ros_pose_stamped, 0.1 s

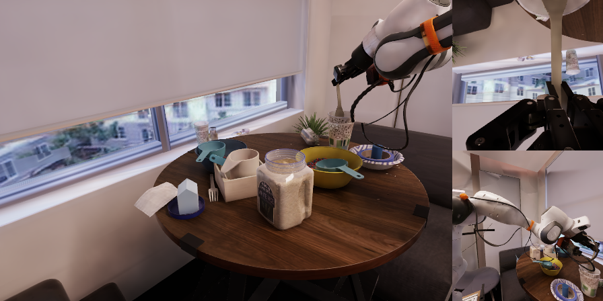R 707 -276 240, 73 -29 -62, 37 93 0, 10. Camera 303 626 393, 68 -63 -38, -70 -71 -7
pose: {position: {x: 0.7072, y: -0.2756, z: 0.2397}, orientation: {x: 0.169, y: 0.883, z: -0.084, w: 0.429}}
gripper: {position: 0.0099}

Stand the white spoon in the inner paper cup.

pose: {position: {x: 0.7039, y: -0.2753, z: 0.1964}, orientation: {x: 0.170, y: 0.879, z: -0.081, w: 0.437}}
gripper: {position: 0.0001}
